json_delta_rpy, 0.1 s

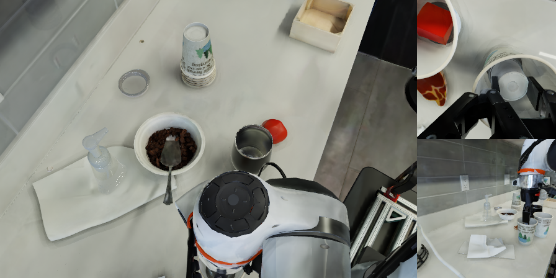R 289 147 91, 1 0 -100, -42 91 0, 37. Camera 242 255 789, 27 -38 -88, -81 -58 0

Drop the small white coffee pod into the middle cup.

{"arm": {"position": {"x": 0.3, "y": -0.4, "z": 1.1}, "grip": 0.59}}
